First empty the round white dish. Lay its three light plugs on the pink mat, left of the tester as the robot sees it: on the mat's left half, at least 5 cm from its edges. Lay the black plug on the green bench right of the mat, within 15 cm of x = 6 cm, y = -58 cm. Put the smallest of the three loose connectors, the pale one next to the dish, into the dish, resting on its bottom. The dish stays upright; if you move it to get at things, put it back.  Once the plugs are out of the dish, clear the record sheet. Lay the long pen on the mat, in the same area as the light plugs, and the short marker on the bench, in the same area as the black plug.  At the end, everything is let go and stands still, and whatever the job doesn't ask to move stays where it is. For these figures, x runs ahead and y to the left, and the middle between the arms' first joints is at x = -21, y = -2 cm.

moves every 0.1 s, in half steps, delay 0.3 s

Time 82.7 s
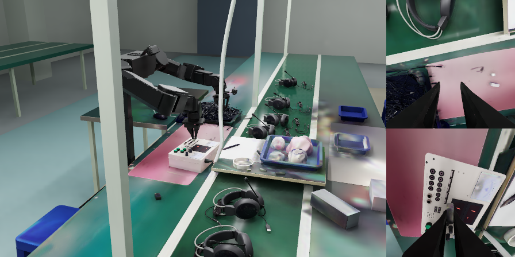C520 R502677697505600505597497477012e474600627 L547667786523596487450500414040e493618857

R484500591505498502500e547512564
R484500589e546508568
R483502583
R482502579503498503500
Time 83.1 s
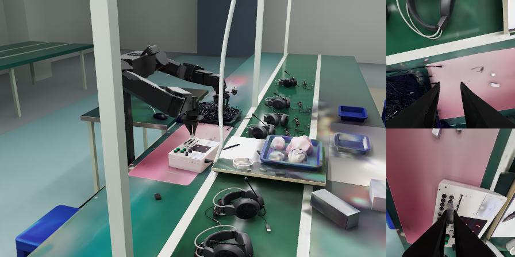C520 R500678712504600506597498475012e482604636 L547667786523596487450500414040e493618857

R481508582
R481508583e536508576
R486506584503500501500e536502582
R489508576
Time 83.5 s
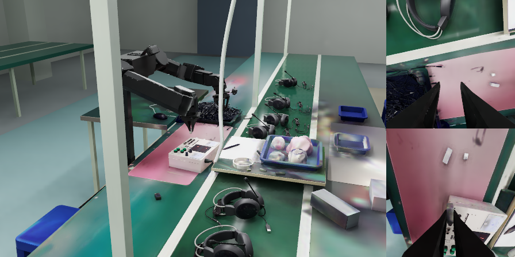C520 R497679727504600508597498476012e489606649 L547667786523596487450500414040e493618857

R496506572500502500500
R494522570
R488538572501502504500
R490544565
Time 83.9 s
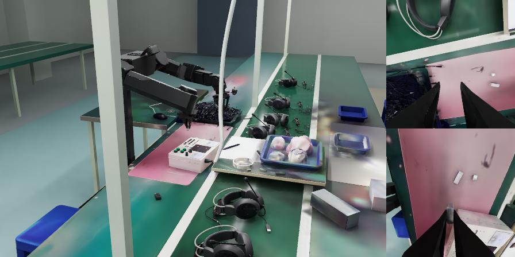C520 R494679742504600509597498475012e495609663 L547667786523596487450500414040e493618857

R497550546e503530554
R501552527
R503550514
R501540515
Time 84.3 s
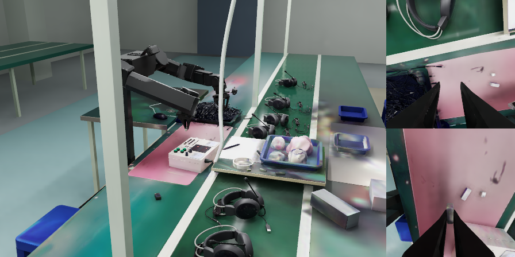C520 R492687754502599510597501475012e496615674 L547667786523596487450500414040e493618857

R502530516
R501522515e492532507
R502520510e491532503
R498518511503504503500
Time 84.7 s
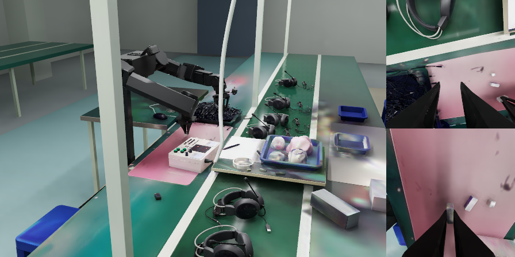C520 R492695755502600509597500474012e496620677 L547667786523596487450500414040e493618857

R510512505
R511512502
R507516502
R505516502e490524497
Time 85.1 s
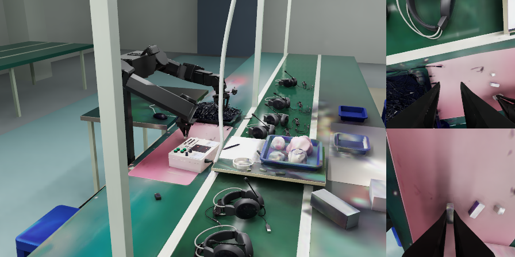C520 R491698756502600509597500475012e494624678 L547667786523596487450500414040e493618857

R504512501e492522496
R501506502
R511498500
R513496500
